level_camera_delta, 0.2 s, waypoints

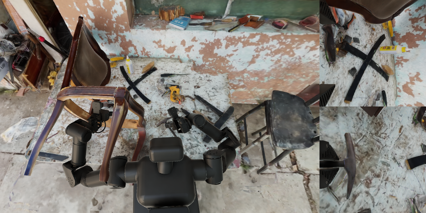R 40 1234 519, -38 86 34, 83 15 54, 14. L -359 1090 609, 16 58 80, 98 2 -21, 108. Camera 1294, -2 88 48, 100 2 0

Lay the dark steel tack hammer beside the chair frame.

R500499500500500500486
